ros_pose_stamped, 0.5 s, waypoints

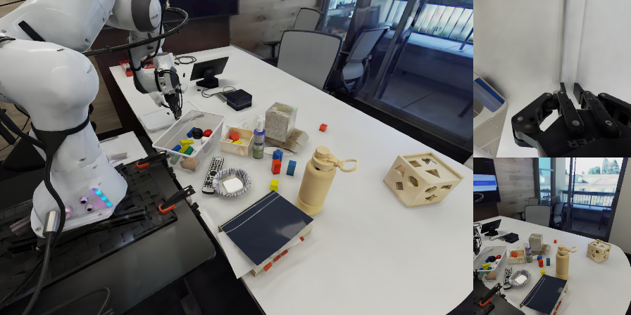R 423 523 33, 5 5 -100, 2 100 5, 22. Camera 81 -543 684, 43 62 -66, 82 -57 0
pose: {position: {x: 0.4226, y: 0.5234, z: 0.0328}, orientation: {x: 0.009, y: 0.999, z: 0.025, w: 0.025}}
gripper: {position: 0.0224}

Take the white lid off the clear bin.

pose: {position: {x: 0.4198, y: 0.5212, z: 0.0252}, orientation: {x: 0.017, y: 0.999, z: 0.029, w: 0.020}}
gripper: {position: 0.0000}
